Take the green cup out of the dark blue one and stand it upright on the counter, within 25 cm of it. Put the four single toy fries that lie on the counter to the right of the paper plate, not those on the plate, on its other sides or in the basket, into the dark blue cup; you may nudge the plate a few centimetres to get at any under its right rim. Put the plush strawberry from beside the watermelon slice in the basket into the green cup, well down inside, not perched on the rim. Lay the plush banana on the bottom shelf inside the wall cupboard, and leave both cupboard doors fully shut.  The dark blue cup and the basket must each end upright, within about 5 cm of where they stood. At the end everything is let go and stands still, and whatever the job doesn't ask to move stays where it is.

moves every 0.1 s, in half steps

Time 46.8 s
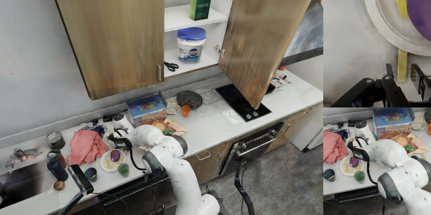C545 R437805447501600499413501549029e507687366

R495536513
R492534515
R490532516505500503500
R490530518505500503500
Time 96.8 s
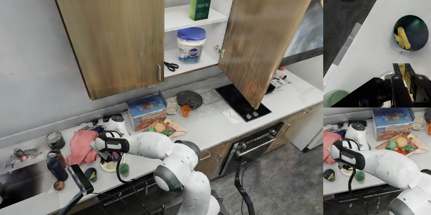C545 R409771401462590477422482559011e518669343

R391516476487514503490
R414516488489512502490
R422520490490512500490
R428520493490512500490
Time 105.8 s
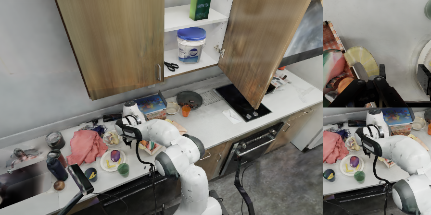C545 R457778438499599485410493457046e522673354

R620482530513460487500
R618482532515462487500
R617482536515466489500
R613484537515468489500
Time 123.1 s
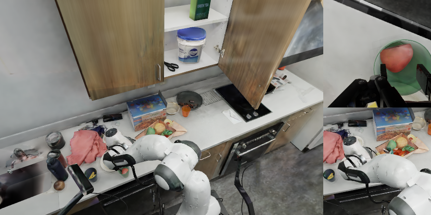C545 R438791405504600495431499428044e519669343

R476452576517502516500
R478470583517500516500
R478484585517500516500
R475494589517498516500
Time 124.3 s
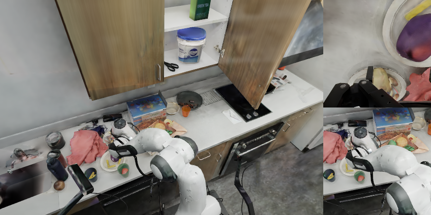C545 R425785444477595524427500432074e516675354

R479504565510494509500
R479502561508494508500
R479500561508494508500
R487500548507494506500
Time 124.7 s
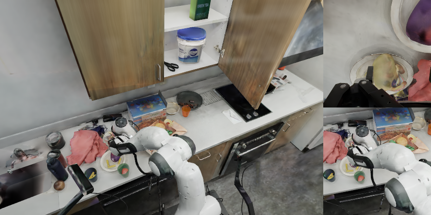C545 R422785452473592527427499432074e514678358

R488504542509496506500
R489506537509496506500
R490508533509496506500
R491508531507496504500
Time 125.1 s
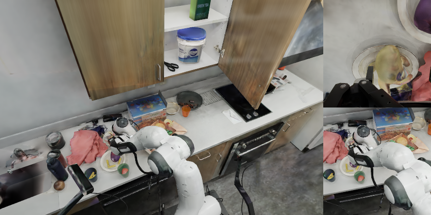C545 R420786456470591531427499432074e513680361

R491506529507496504500
R492506527507496504500
R492504525507496506500
R493504523505496503500
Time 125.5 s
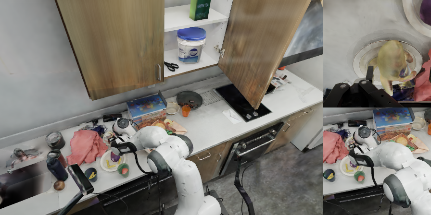C545 R419787459468589533427499432074e512681363

R496504518
R499500514
R501498513
R502498511
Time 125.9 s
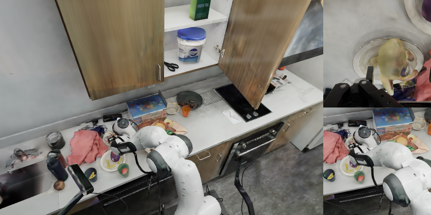C545 R418788460468589533427499432074e512682363

R502498509
R502500509
R503500507
R503500507
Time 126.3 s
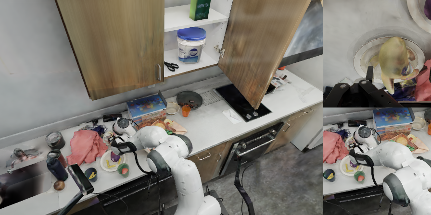C545 R418788461468588534428500431074e512682364

R503500505
hold
hold
hold
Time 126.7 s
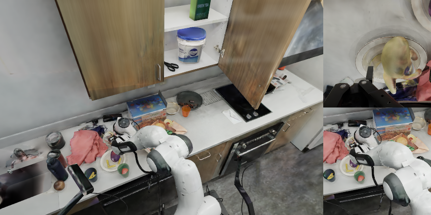C545 R419788462468588534428500430074e512683364

R497500495
R497500495
R497500497
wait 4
R492518506500506502500
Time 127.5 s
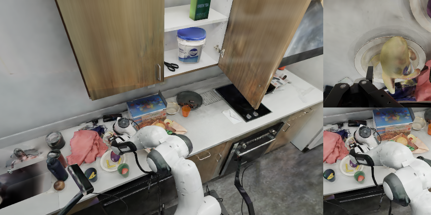C545 R418788461467588534429500430074e512683364

R482536514500512502500
R475552521500514502500
R469556526500514500500
R472546522500510500500
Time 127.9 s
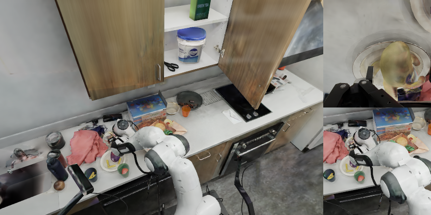C545 R416795463468589534426498433074e509687367

R476538523502508500500
R480528522502506499500
R485524521502504499500
R486520517
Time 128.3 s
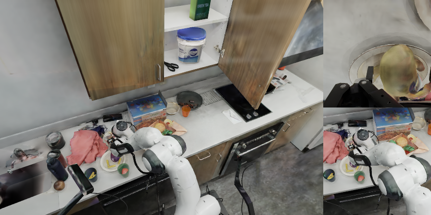C545 R414800465468589534425498434074e506691370

R489518514
R489512510
R489510510
R489512510
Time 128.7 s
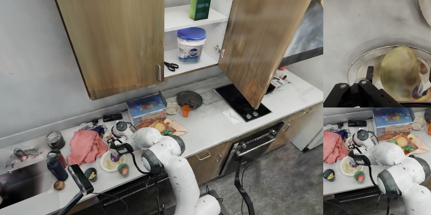C545 R413802466468589533425498434074e505693371

R489514510
R492510508
R494506507504504499500
R497502505504504499500
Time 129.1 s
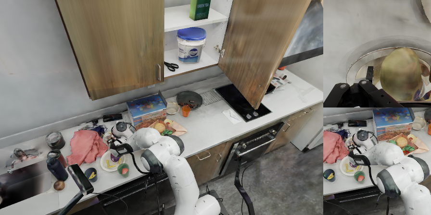C545 R412804467467588534425497434074e504695372

R497498503505504497500
R498498501
R498498501
R496498499
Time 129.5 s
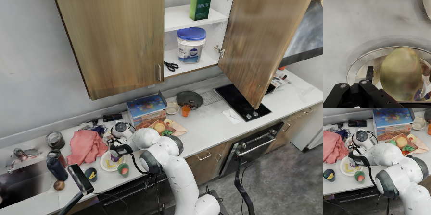C545 R412804468469588535424499435074e503695371

hold
hold
R503498503
R503498503
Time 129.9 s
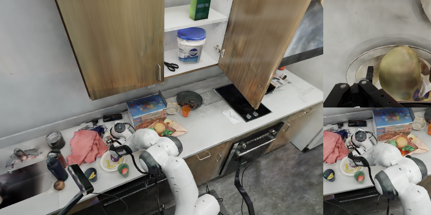C545 R411804468469588536424500435074e502695371

hold
hold
hold
hold
R500500498498500500460
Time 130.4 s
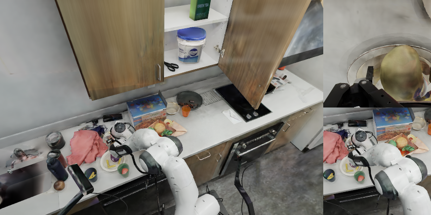C545 R412804468469588536424500435073e502695371

R500500498498500500460
R500500498498500500460
R500500498498500500460
R500500498498500500460
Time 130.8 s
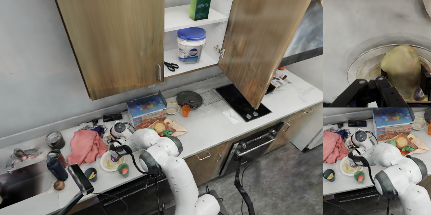C545 R412803468469588536424500435042e502695371

R501502496498500500460
R501502496498500500460
R503502497498500500460
R502502499
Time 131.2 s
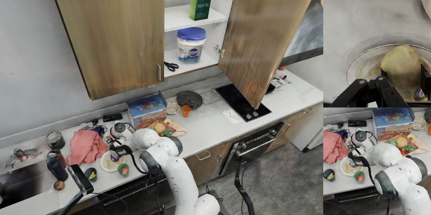C545 R411803468469588536424500435042e502695371

hold
hold
hold
R506452493
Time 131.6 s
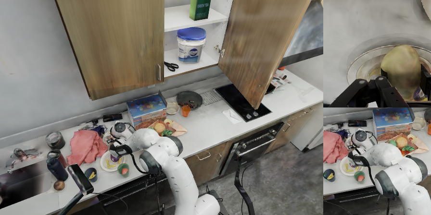C545 R412803468469588536424499435042e503694371

R511404488
R527362482
R541336475
R568340465504502501490
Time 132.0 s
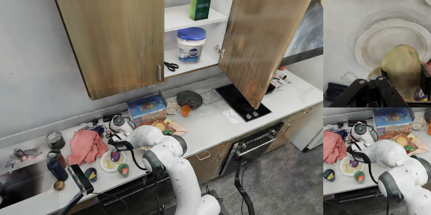C545 R413785468469588537423500437042e508687366

R590352458507504504490
R614376451509506504490
R629392448511508505490
R638398448513508507490
